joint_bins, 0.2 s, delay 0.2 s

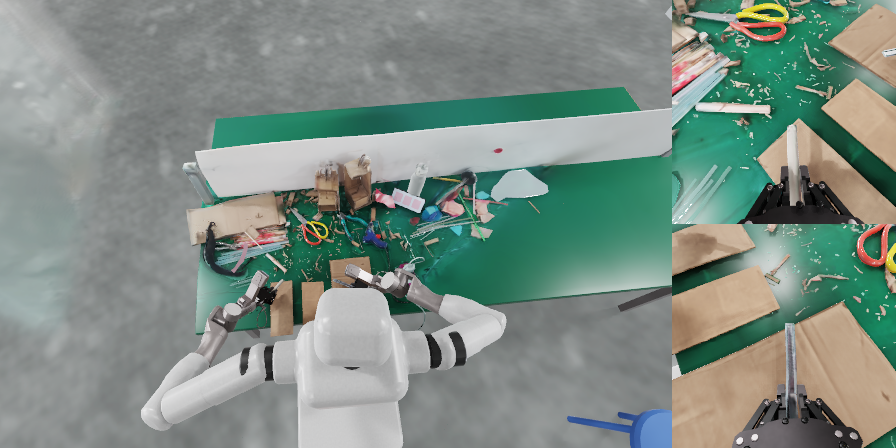R joints 26 51 -66 -111 34 38 10, 337 -48 38, 27 55 -79, 90 -43 0, 13. L joints 43 64 -4 -114 -38 16 -17, 337 277 60, 55 -47 -69, -65 -76 0, 12. Camera -129 36 1399, 49 -2 -87, -7 -100 -1

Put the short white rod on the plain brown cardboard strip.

128 128 128 128 128 128 128 105 117 135 138 138 140 112 104 0
